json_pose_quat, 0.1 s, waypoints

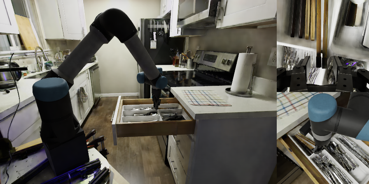R 653 -28 -95, 0 0 -100, -55 -84 0, 35. Camera -123 -589 373, 68 65 -34, 69 -72 -1
{"arm": {"position": [0.653, -0.028, -0.095], "rotation": [0.000, -0.958, 0.285, 0.002], "gripper": 0.035}}

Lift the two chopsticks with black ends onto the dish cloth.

{"arm": {"position": [0.654, -0.028, -0.095], "rotation": [0.000, -0.958, 0.285, 0.004], "gripper": 0.000}}
